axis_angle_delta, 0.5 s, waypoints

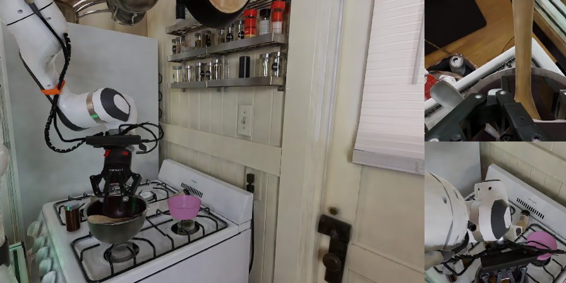R 281 -6 165, -31 -51 -80, -82 56 -3, 36. Camera 77 -646 463, 64 75 -18, 76 -64 2

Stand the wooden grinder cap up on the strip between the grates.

position: 6.0 5.3 6.1; rotation: 0.45 -0.59 -0.67 6.9; gripper: 3.6
